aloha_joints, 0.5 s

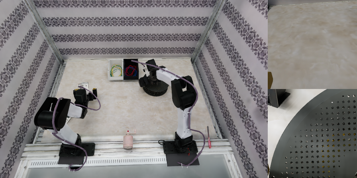R joints 19 118 87 -35 0 0, 452 -147 60, 38 12 -92, 32 -95 0, 93. L joints -5 93 20 50 -14 -1, 381 297 76, 91 13 -38, 10 -99 -9, 93. Camera -193 -11 916, 57 -3 -82, -3 -100 1
[-0.088, 1.623, 0.347, 0.872, -0.245, -0.010, 1.00, 0.326, 2.051, 1.513, -0.618, 0.003, 0.006, 1.00]

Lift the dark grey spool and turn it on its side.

[-0.088, 1.623, 0.347, 0.872, -0.245, -0.010, 1.00, 0.327, 2.051, 1.506, -0.601, 0.003, 0.021, 1.00]
